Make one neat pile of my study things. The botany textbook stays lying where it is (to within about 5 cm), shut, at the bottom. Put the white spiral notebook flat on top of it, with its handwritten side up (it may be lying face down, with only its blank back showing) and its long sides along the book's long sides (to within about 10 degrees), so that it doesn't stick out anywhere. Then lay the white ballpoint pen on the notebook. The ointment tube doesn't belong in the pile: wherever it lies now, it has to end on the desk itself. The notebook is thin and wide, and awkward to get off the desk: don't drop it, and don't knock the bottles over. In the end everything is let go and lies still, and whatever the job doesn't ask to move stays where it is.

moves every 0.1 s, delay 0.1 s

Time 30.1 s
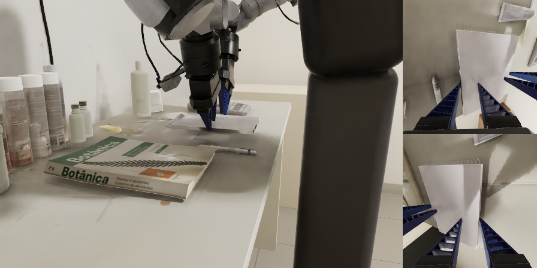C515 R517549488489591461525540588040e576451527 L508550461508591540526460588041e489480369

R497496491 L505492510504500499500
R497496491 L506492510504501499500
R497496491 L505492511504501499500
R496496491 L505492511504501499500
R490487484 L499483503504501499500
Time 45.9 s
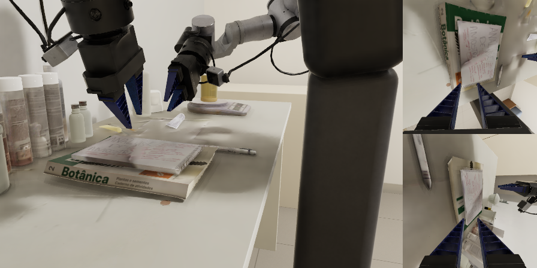C515 R482534444477554419484416448030e565478512 L473531389507592539528460588039e493451306

R505494523e508496504 L515504517
R504494523 L516504517498501500500e497517513
R507492529 L519506521
R508491538 L525506528499502500500
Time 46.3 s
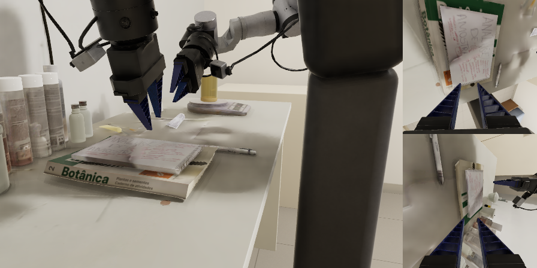C515 R484531455477554419485416448030e568475514 L480534397507593536528464589039e490458311

R505495523 L515504515
R503497517 L516504516498501500500
R505495516 L519507521497500501500
R504495521 L526507527
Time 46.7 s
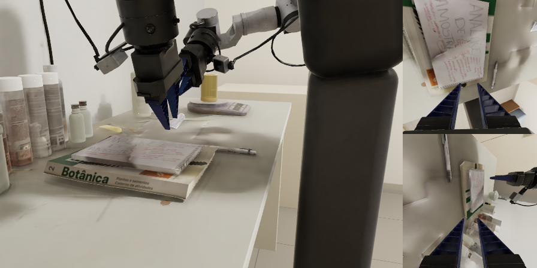C515 R487527466477555419484416448030e570472517 L488536408507594534529466589039e488466320

R502498512 L524507525498502501500
R501500505 L524507526497502501500
L523507526
L522508525497501500500e505521534
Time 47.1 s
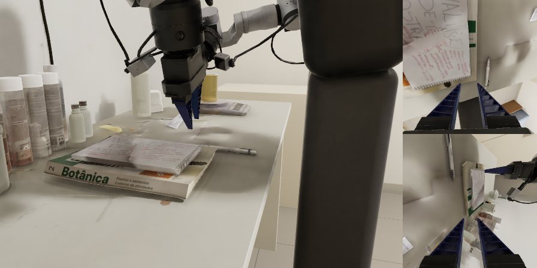C515 R488527470477555420484416448030e571470518 L498539419507595531531468590039e487474334

L523508525497501500500e507520537
L524508526498500500500
L520510522497500501500
L517510519
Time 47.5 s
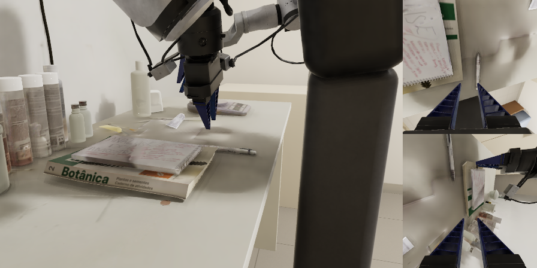C515 R488527470477555420484416447030e571470518 L508542430507596528532471590039e489481347

L514510515
L511509512498500500500
L508506509
L504507506
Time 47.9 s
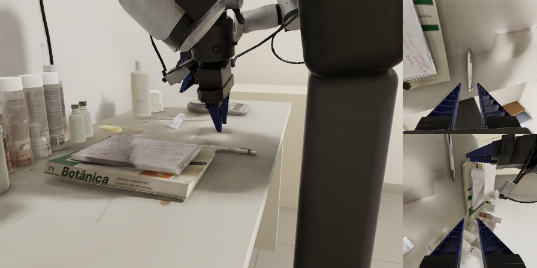C515 R488527470477555420484416447030e571470518 L513546436507596526532473591039e491484356

L503508503
L503507503
L503506502
L503506502
